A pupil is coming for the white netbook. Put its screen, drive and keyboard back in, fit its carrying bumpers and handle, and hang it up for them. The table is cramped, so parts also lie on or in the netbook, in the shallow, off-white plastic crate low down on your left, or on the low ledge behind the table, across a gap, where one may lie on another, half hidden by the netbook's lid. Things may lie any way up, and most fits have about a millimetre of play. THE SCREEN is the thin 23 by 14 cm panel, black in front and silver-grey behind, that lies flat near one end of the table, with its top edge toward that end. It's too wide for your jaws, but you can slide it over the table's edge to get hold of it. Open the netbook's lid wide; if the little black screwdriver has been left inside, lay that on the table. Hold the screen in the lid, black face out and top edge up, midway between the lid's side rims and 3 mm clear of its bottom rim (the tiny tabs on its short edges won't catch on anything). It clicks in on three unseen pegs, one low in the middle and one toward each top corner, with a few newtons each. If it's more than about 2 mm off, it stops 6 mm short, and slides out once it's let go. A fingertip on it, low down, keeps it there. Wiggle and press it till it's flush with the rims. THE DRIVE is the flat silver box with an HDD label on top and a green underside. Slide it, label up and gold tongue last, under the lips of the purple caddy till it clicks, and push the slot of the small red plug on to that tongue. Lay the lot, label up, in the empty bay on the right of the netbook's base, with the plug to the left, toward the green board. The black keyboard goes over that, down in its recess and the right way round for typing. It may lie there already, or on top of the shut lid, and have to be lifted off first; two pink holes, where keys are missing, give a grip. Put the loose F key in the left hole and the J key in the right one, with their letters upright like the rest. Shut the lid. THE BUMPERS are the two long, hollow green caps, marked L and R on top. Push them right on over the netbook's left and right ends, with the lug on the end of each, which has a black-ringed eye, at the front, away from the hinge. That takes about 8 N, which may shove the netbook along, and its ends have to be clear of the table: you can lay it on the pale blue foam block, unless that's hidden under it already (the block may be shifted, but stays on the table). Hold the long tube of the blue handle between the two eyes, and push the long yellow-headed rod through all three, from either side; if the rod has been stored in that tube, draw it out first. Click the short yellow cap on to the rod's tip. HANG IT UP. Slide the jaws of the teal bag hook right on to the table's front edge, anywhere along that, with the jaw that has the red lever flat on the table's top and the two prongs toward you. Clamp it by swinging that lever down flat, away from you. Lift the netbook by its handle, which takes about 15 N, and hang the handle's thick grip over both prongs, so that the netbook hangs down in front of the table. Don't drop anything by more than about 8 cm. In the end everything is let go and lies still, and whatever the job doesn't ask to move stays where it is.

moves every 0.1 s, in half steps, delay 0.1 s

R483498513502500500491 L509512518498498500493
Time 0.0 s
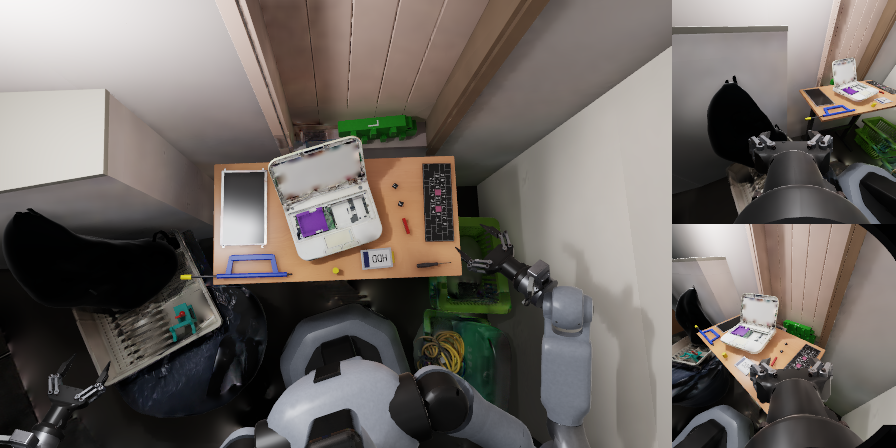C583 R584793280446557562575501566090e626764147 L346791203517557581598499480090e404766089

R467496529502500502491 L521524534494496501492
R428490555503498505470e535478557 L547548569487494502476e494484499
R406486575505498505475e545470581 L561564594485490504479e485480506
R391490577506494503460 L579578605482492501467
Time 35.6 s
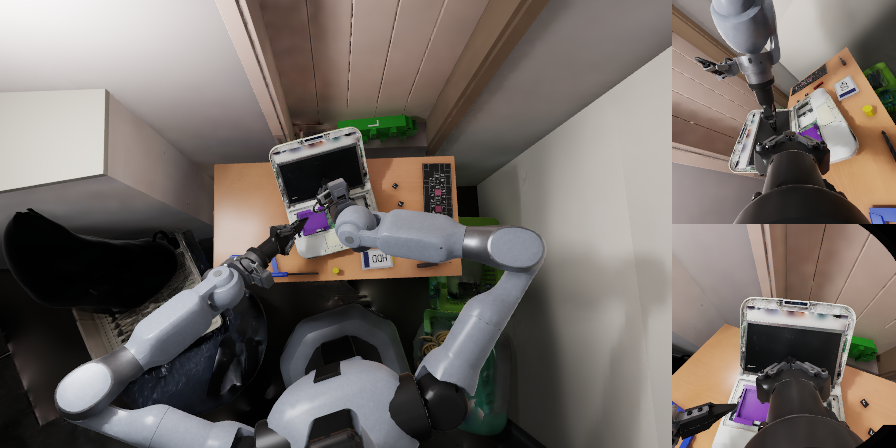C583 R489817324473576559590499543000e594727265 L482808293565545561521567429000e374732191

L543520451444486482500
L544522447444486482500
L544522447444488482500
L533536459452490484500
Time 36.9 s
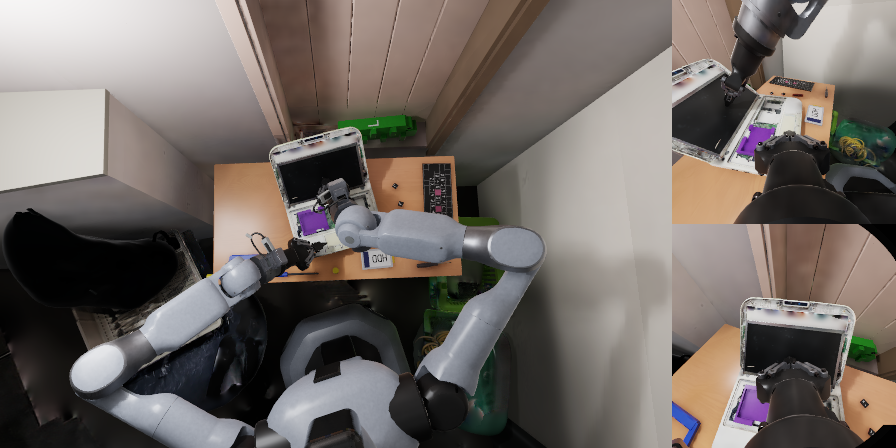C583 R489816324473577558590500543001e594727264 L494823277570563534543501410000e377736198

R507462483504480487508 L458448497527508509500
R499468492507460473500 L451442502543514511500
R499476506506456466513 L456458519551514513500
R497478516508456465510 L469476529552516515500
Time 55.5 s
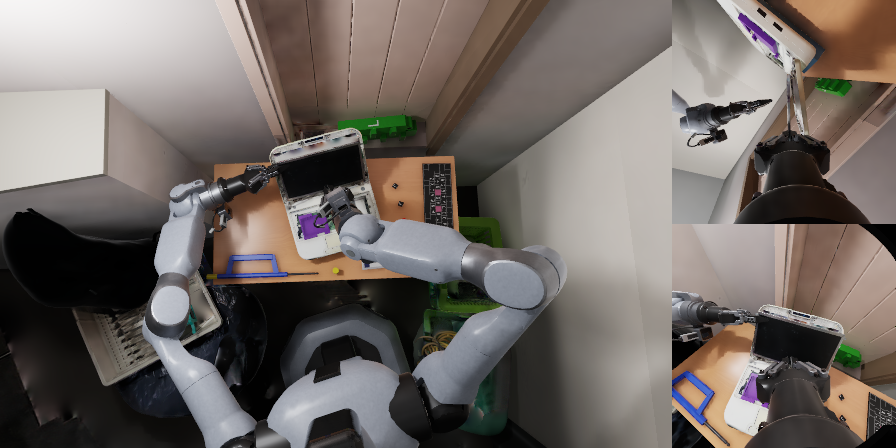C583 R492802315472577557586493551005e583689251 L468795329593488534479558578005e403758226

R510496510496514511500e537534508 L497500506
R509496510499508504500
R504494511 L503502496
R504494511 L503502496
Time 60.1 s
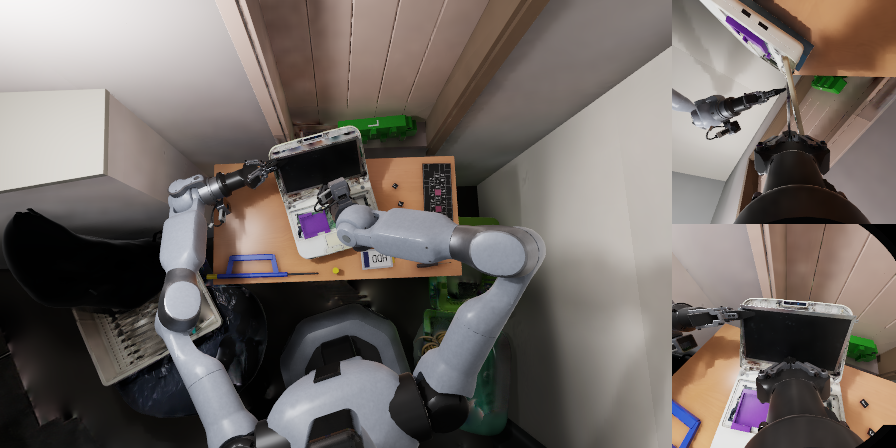C583 R489817324472577558590500543000e582704262 L467796332593488534478556580005e408762228

R497500504 L502506500
hold
hold
hold
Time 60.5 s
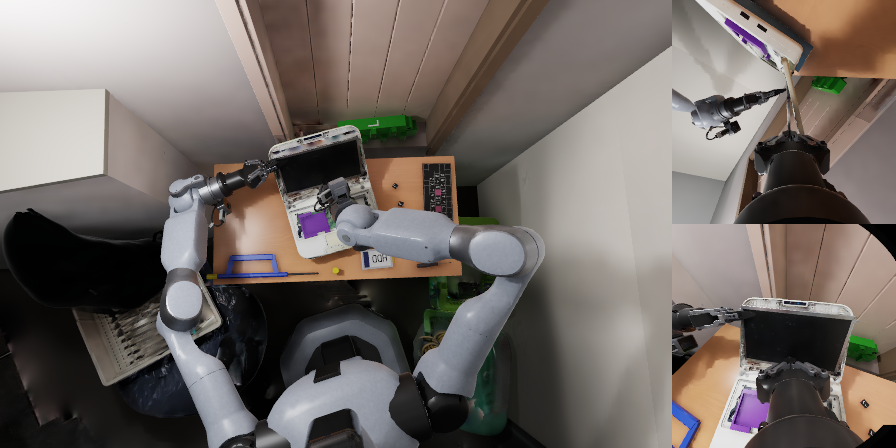C583 R489817324472577558590500543000e581705262 L467797332593488534478557579005e409763229

hold
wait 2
R498500502
R498502502
L501498496500500500514
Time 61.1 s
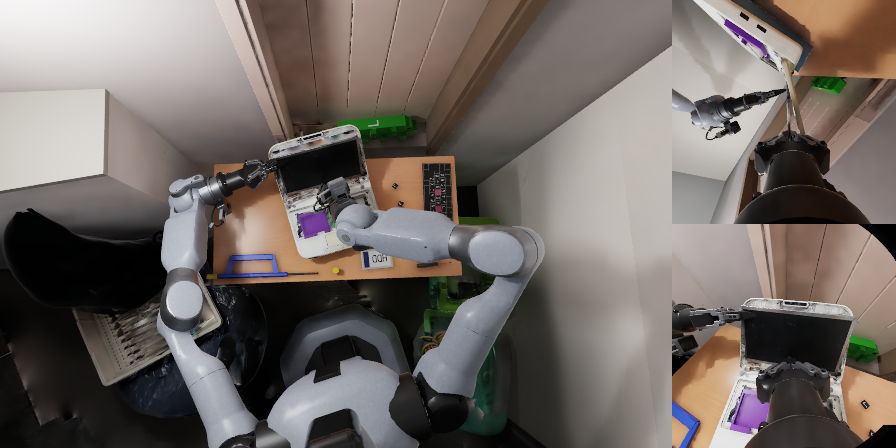C583 R489817324472577558590500543000e581705262 L467797332593488534478557579005e409763229

L501496496500500500509
L501494496500500498506
L498490502
L489484506503496496500
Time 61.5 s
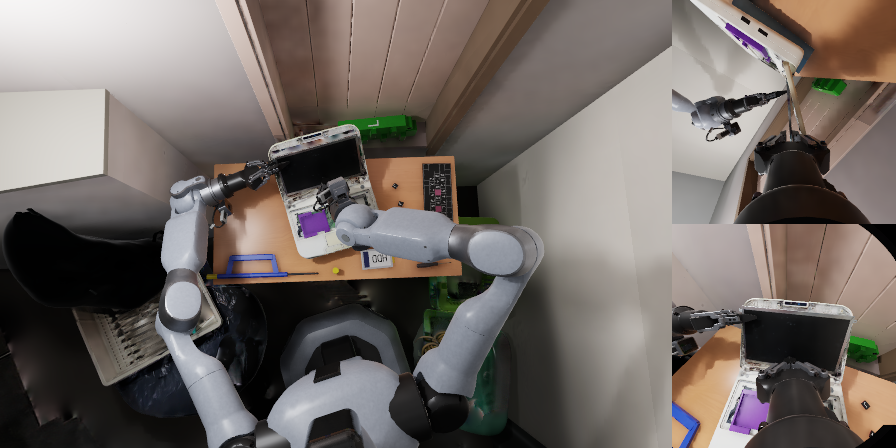C583 R489817324472576558590500543000e581705262 L468797332593488534478557579013e408763228

L480478511503494492500
L474476512503492492500
L472478511503490492500
L474478512504490490500
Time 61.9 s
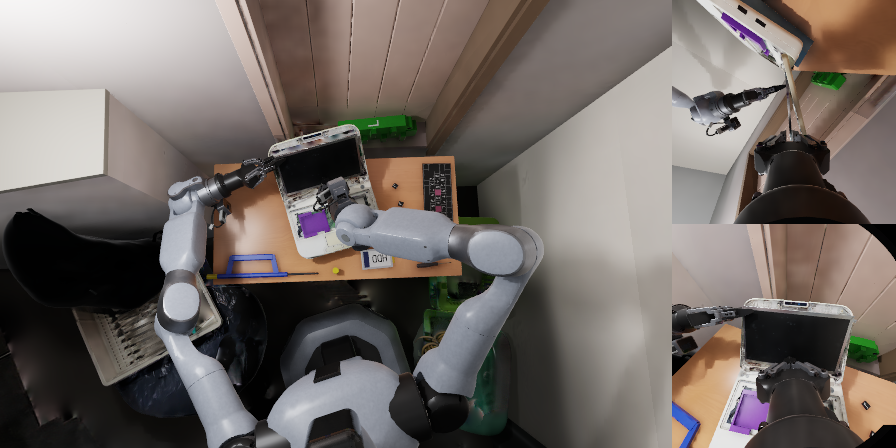C583 R489817325472576558590500543000e581705262 L464794334591483539476557579013e407763227

L476476510504492490500
L475484502501494494500
L469486493501496496500
L475486490
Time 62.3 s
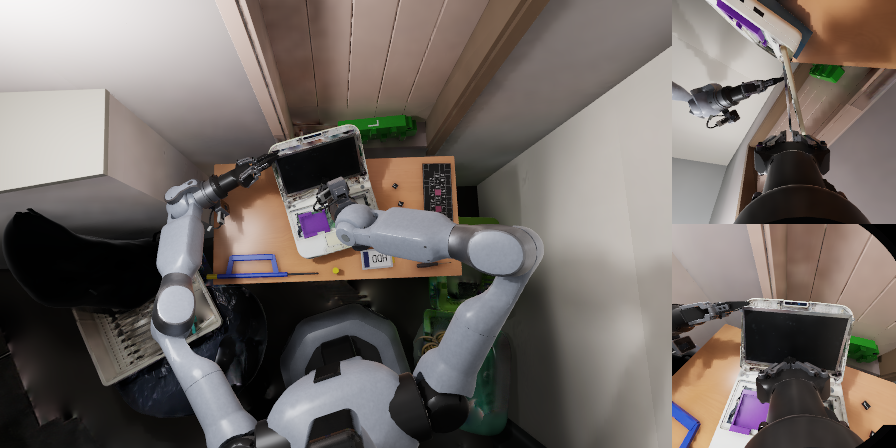C583 R489817324472576558590500543000e581705262 L460792334588480542476557578013e404763226

L483486491
L492488497
L494490499
L498490502
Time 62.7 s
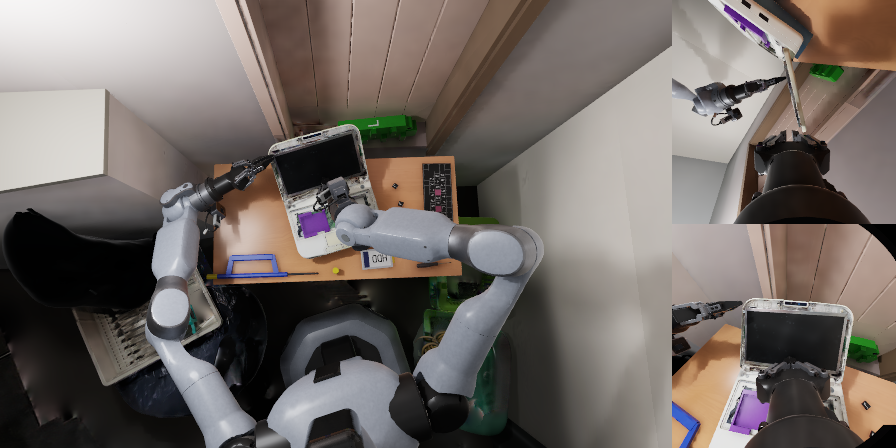C583 R489817325472576558590500543000e581705262 L457792333588479543476557578013e402762224

L498490502
L496490501
L496490501
L498494502
hold
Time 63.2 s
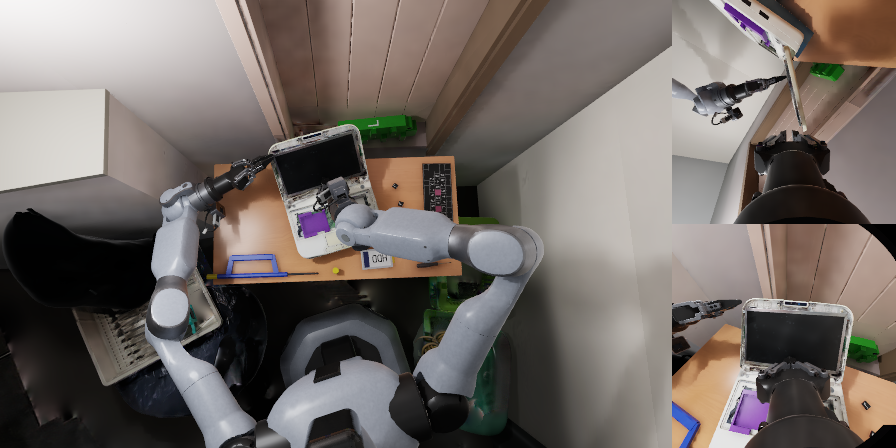C583 R489817325472576558590500543000e581705262 L457791333588479543476557579013e400761223

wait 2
L497486483496498499500
L494474466490498496500
L502470441473494489500
L521478426456492486500
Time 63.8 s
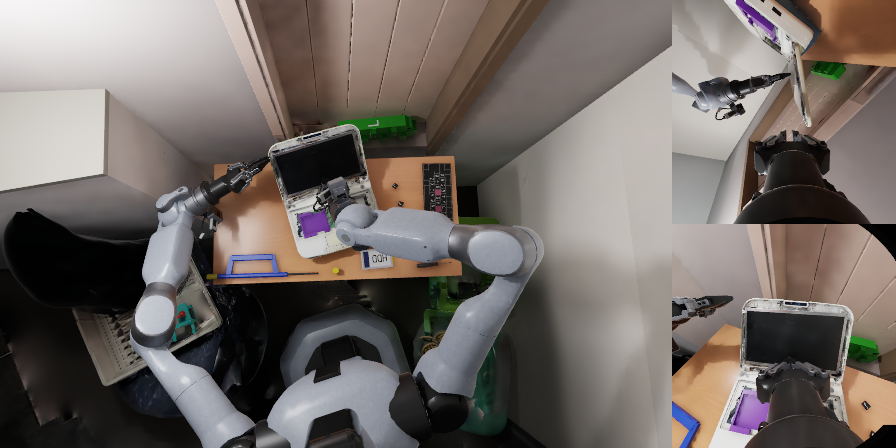C583 R489817325472576558590500543000e581705262 L455787330586480547474562574013e394756218

L540496422448492481500
L552514436447492479500
L555530440443492480500
L548528445444490482500
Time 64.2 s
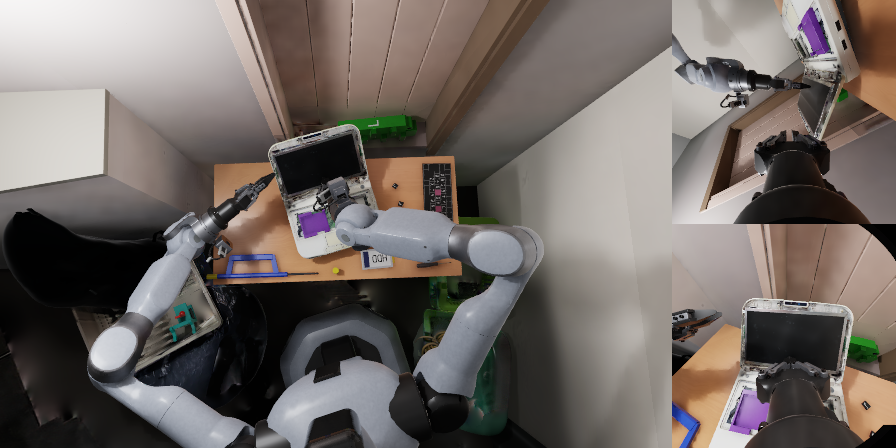C583 R489817325472576558590500543000e581705262 L461790318578491562479590539013e379743202

L546524447445490480500
L548528445445492480500
L546528447444490482494
L546526447444490482494
